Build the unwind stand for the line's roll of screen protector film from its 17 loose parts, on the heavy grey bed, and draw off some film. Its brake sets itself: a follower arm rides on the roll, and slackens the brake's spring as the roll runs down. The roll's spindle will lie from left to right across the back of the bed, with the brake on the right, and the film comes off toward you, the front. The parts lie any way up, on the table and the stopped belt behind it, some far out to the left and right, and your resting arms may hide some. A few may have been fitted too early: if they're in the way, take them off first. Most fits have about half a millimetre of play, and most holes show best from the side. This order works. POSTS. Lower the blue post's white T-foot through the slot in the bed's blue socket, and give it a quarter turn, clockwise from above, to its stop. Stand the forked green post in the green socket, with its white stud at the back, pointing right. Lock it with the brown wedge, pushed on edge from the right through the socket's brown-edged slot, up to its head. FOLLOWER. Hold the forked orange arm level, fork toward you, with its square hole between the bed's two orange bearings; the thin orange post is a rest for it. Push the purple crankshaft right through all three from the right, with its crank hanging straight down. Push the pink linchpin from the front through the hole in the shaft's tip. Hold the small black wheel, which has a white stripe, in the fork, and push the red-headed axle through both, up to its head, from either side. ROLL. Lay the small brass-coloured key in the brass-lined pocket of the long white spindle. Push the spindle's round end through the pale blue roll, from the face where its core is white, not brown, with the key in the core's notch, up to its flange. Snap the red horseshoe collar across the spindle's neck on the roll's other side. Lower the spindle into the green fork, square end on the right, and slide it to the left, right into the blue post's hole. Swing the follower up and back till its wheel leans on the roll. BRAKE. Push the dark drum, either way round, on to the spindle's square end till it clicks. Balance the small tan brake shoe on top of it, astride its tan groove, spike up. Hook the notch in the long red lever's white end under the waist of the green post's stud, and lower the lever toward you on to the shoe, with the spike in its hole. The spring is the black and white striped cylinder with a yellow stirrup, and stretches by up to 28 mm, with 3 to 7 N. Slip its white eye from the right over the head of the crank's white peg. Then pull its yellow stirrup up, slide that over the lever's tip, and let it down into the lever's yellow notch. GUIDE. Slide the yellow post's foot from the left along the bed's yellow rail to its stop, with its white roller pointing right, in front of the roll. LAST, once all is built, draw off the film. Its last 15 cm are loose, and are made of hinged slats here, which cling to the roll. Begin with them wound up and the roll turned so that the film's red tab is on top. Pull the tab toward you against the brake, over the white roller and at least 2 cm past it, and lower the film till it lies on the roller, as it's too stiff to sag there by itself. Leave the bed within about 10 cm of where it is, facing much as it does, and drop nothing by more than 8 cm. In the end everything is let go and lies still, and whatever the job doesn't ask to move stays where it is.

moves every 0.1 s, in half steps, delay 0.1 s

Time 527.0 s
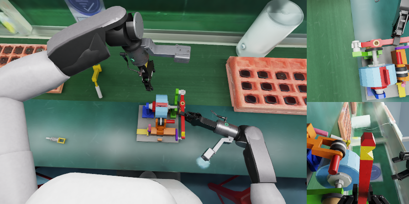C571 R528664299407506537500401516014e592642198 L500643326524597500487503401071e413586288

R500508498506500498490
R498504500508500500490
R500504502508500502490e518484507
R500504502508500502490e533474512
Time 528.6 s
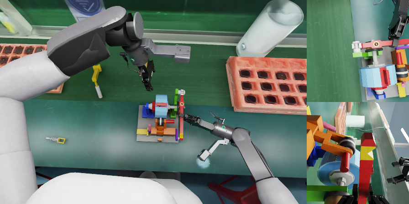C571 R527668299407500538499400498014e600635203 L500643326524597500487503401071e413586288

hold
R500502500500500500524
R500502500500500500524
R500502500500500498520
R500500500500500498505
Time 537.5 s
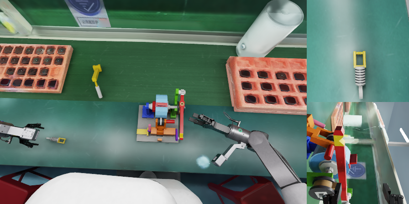C571 R538658294408500538499400498069e610618201 L364700277519598499485501401071e365594211

L527528486e499498512
L508508496
hold
hold
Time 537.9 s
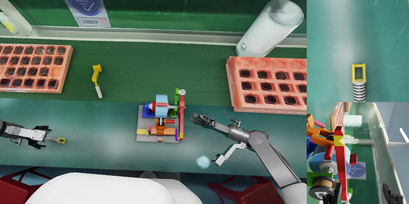C571 R538658294408500538499400498069e610618201 L369705276519598496484499401071e365594213

hold
L500504500500500500460
L500506500500500500460
L500508500500500500469
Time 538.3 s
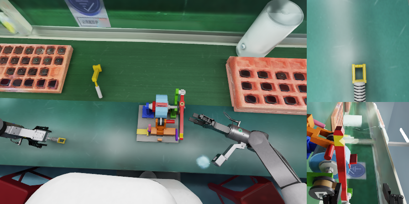C571 R538658294408500538499400498069e610618201 L369705276519598496484499401049e365594213

L502510500500500500488
L502510498
L500508496
L500508498500498500488
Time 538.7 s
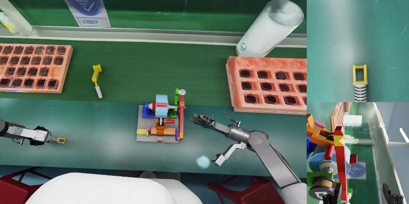C571 R538658294408500538499400498069e610618201 L369706276519598497484500401028e365593214

L502510498500498500488
L502510498500500500492
L500506498
hold
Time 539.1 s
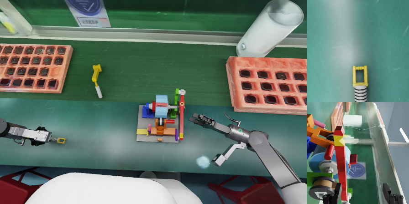C571 R538658294408500538499400498069e610618201 L369708276519598497485500401016e365593215

hold
hold
L500500498498500500484
L500500498498500500484
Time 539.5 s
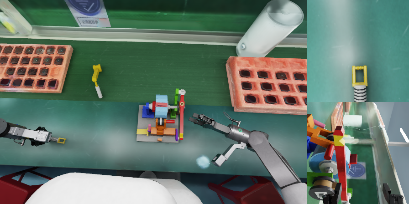C571 R538658294408500538499400498069e610618201 L369708276519598497485500401012e365593215

L500500500500500500493
L500500498500500500494
L500500498500500500494
L500500500500500500494
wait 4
L500460500
L500420500
L503438514506498498494
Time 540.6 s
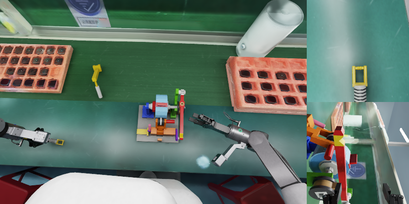C571 R538658294408500538499400498069e610618201 L369704274518598494484497401007e365594212

L501478516506498498494
L500498504
hold
hold
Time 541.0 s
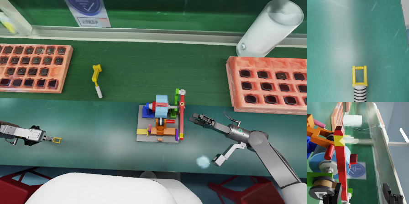C571 R538658294408500538499400498069e610618201 L369698275519598496484499401007e366596207

hold
L510500507504498498494e502504494
L536502526515494491494e505516482
L575502550529490480494e512536465
L617494577542486469494e521558457
L655474607554484459494e529578456
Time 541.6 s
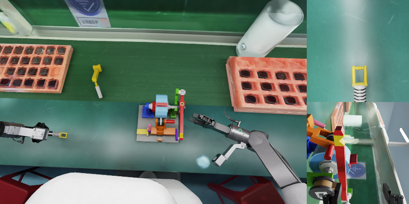C571 R538658294408500538499400498069e610618201 L380698283528595512490515402007e368601203

L686444629561484450494e538596466
L705404644565484446494e547606481
L709364642565486444494e554610499
L698336624563492444494e555604515
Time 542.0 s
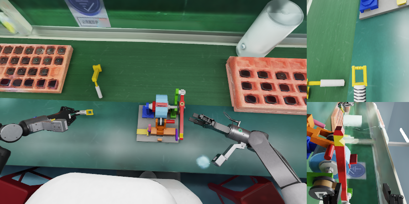C571 R538658294408500538499400498069e610618201 L416685309553567553514554417007e375619197

L668330598555494449494e552590527
L626352566542498459494e542568530
L576402535524500474494e527542522
L531458514509500489494e513518511
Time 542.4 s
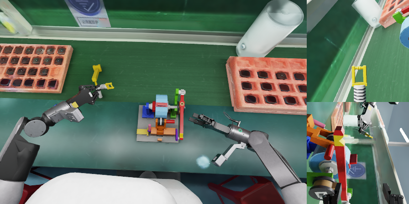C571 R538658294408500538499400498069e610618201 L446655327565526571537571440007e384634201

L508490504
hold
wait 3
L505500512506498494494e512516505
L525496541521494479494e545550521
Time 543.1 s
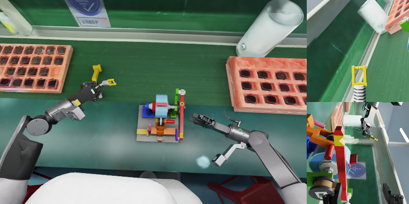C571 R538658294408500538499400498069e610618201 L448651328566521572540571442007e387638203

L564492564536492462494e585584549
L628474566543500447494e617598579
L683450547545514441494e632586602
L696430520541522449494e622560603
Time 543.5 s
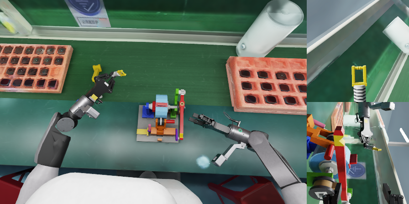C571 R538658294408500538499400498069e610618201 L465647339566483574561570462007e402651212

L642442503526520466494e583530573
L564470500511510485494e536510534
L512496503
hold
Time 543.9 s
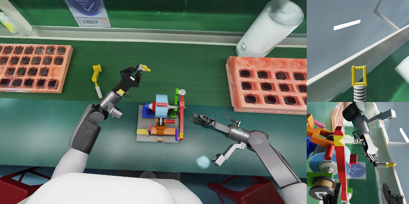C571 R538658294408500538499400498069e611618201 L488638340567459562570562465007e417658225

hold
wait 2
R500454500
R498410500
R496390496500498498470
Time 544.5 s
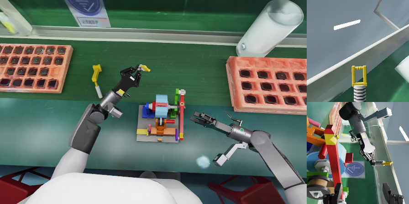C571 R539652295408499539500400498069e611615200 L488638340567459562570562466007e417658225

R496394492498498498470
R498438492500498498480
R500482494e502488494
R500502496e502492502
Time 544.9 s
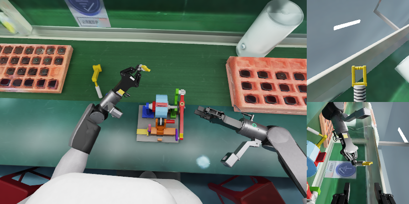C571 R538635295408500538499400498041e613607197 L488638340567459562570562466007e417658225

hold
hold
hold
hold
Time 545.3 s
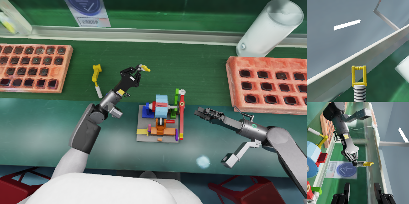C571 R538636294408501538499400498040e613606197 L488638340567459562570562466007e417658225

R500498506500502502500e500502502
R505496516498508504500e498508500
R510494529496514508500e494516496
R515492545497522514500e492526494
R520490559495528518500e488536495
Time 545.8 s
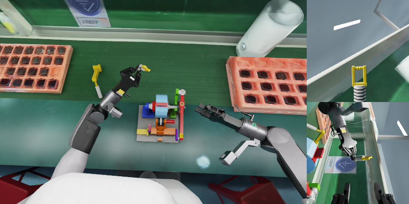C571 R539635299411497545503400500040e613609196 L488638340567459562570562466007e417658225

R522490567489530523500e484544497
R522492573486530527500e480552501
R519498575482530531500e476558505
R513504575476528536500e475562512
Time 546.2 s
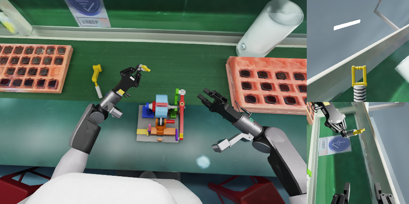C571 R544634312424488564521402507040e609617196 L488638340567459562570562466007e417658225

R500510572470524540500e471564518
R482516569467516544500e468566526
R460518561465506546500e466566536
R437516552463498546500e465562544
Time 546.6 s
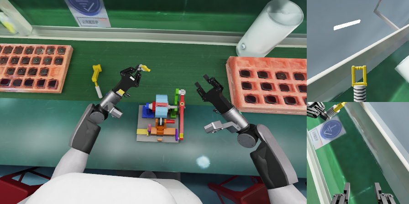C571 R543637327438486577550417524040e604629200 L488638340567459562570562466007e417658225

R414512541463488544500e465558548
R394504529465480542500e463552554
R383492517466474540500e463546556
R378482503470470538500e465538556
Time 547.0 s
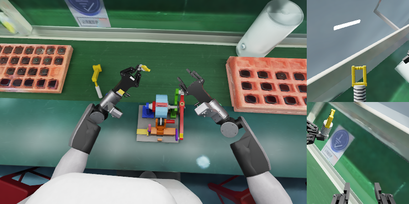C571 R526641334435488575568446550040e597640209 L488638340567459562570562466007e417658225

R383474491476468534500e469530554
R393472484480468527500e473524548
R411472481483472521500e476518542
R435474484489478515500e482512531
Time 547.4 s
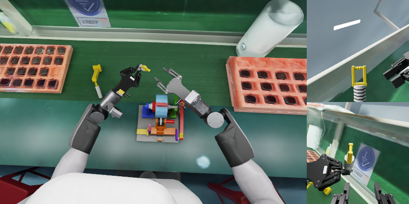C571 R503637331423485562563472572040e591646218 L488638340567459562570562466007e417658225

R461484488494488508500e489506519
R484492497e496502508
R496498500
hold
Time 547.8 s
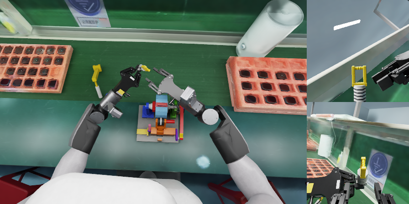C571 R496634329419484557559478578040e589647221 L488638340567459562570562466007e417658225

hold
hold
R489500511e487510511
R466496528e460524527
R458492531e452528531
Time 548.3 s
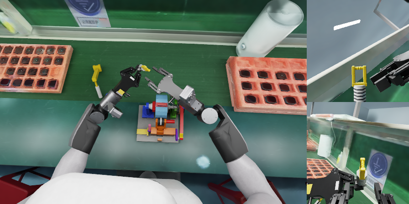C571 R495635331419484557559478578040e588648222 L488638340567459562570562466007e417658225

R475490518e471516520
R492496504
hold
hold
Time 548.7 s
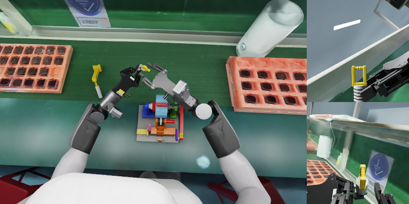C571 R490633334419483557559479578040e583651226 L488638340567459562570562466007e417658225

hold
R496500502
R494500504
R494498506
R494500506
R492498506
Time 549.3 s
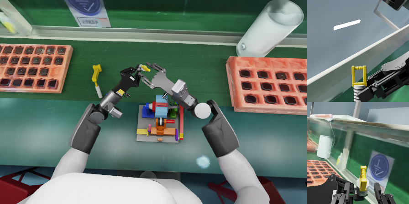C571 R489633334419483556559479578040e582651227 L488638340567459562570562466007e417658225

R492498504
R494498504500500500488
R494500506500500500488
R494500506500500498492
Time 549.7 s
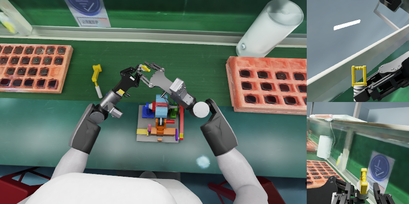C571 R488633335419483556559479578034e581652228 L488638340567459562570562466007e417658225

R496500504
hold
hold
hold
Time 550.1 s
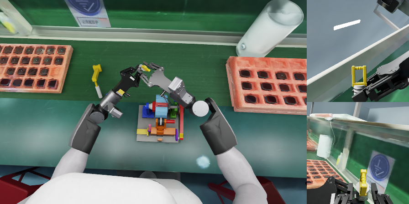C571 R487633336419484556559478578029e581652229 L488638340567459562570562466007e417658225

R498500500500500500477
R498500500500500502477
R500500500500500502486
R500500500500500500488
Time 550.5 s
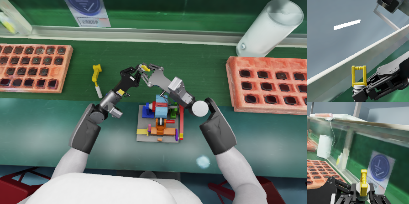C571 R487633336419484556559478578019e580652229 L488638340567459562570562466007e417658225

R500498500500500500488
R500500500500500500488
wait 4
L500500498500500500524
L500500498500500500524
L500500500500500500519
hold
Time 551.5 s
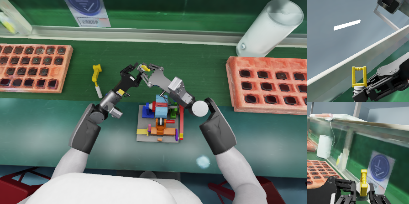C571 R487633336419484556559478578019e580652229 L488638340567459562570562466027e417658225

hold
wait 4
L492504493
L485508485
L479512481
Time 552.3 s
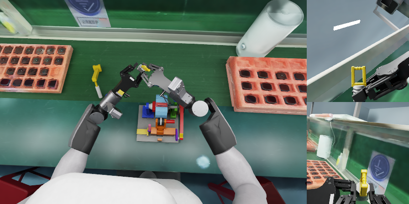C571 R487633336419484556559478578019e580652229 L488639339567459562570562466029e417658224

L477510481
L477510483
L479508485
L483508485
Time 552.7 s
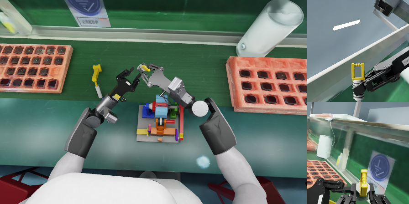C571 R487633336419484556559478578019e580652229 L484641335567459562570562465029e414657221

L487506489
L479472481500500500540
L466440472500500500540
L475454480502500500529
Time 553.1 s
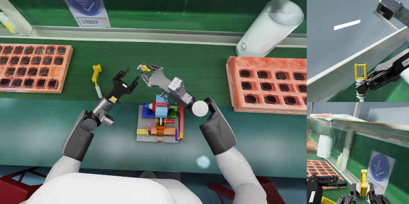C571 R487633336419484556559478578019e580652229 L480638332567459562570562465051e411656217

L491486491500500500510
hold
hold
hold
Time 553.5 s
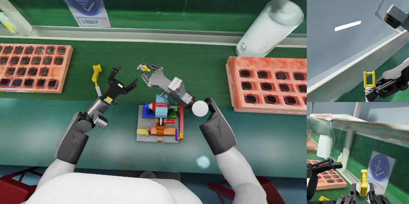C571 R487633336419484556559478578019e581652228 L478634330567459562570562465069e408655215

hold
R512502499e506498496
R544510499496502498490e517494481
R588522501492504494490e534486464
R626526494491504491490e547476447
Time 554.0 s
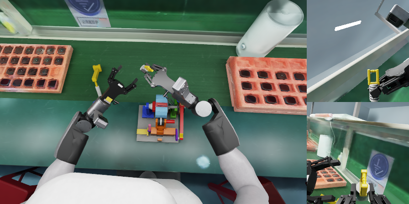C571 R493634336419485556558479578019e583651226 L478634330567459562570562465069e408655215

R651522481493504488490e558464436
R660510466493502484490e564454432
R651496453495498480490e564442434
R635478444499494480490e563434442
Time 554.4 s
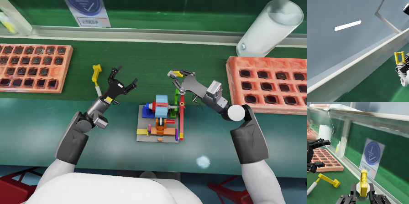C571 R521636331418494557557478580019e594643215 L478634330567459562570562465069e408655215

R610468437501488478490e557430450
R584462439501486478490e550432463
R559460444503486480490e538440472
R535470456501486484490e529452482
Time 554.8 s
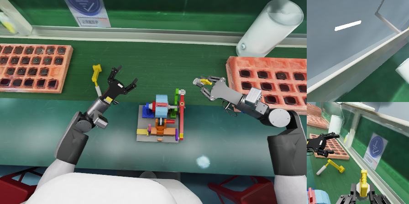C571 R541628318413505549546471584019e604631206 L478634330567459562570562465069e408655215

R518482473501492490490e517470491
R509494489e508486494
R502500496
hold
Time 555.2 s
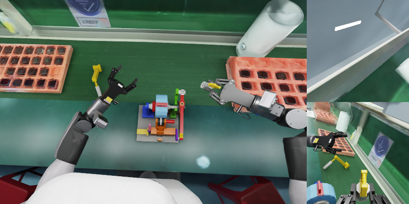C571 R545625314411510545540467586019e608625204 L478634330567459562570562465070e408655215

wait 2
R496534494496500494490e506490496
R487616477491496477490e515468487
R472708434483488459490e525444480
R464756372479476453490e529426480
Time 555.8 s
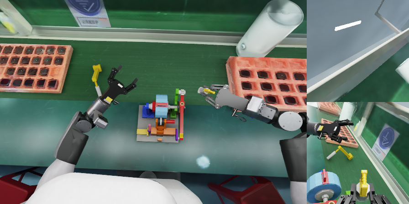C571 R543639311412521544535465587019e609621203 L478634330567459562570562465070e408655215

R461746316477466459490e527420488
R466692300476462473490e524430499
R479614345481472487490e514454505
R492546428490488495490e506480504
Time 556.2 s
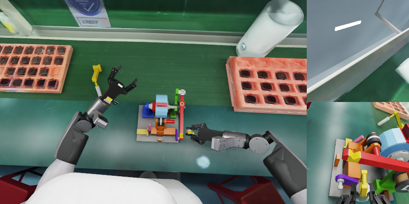C571 R536681279414546521507470595020e614608201 L478634330567459562570562465070e408655215

R499512480
hold
hold
hold
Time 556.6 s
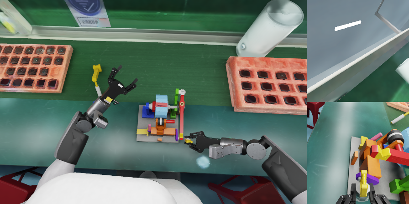C571 R536684274414548517503472596020e615606201 L478634330567459562570562465070e408655215

hold
R496500500
R494498500
R494498500
R492500502
R492500502
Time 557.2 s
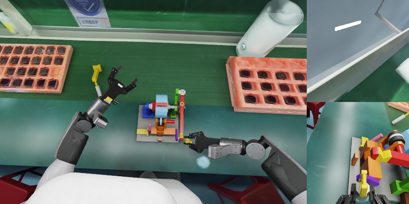C571 R535684274414548516503473596020e615606201 L478634330567459562570562465070e408655215

R490498503
R490498503
R492498500
R492500500
